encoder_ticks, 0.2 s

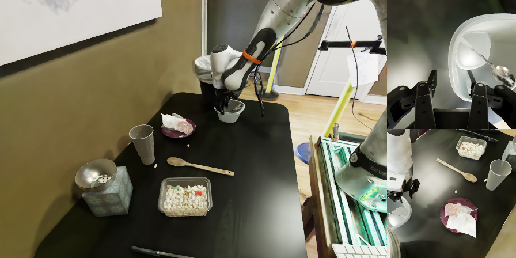R joints -26 34 -1 -113 -27 147 6, 541 -306 107, -6 -24 -97, -19 -95 24, 48. Camera 350 561 641, 32 -73 -60, -93 -38 -4
1753,2432,2039,765,1746,3723,2119,48

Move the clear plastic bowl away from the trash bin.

1747,2477,2032,791,1738,3755,2107,48
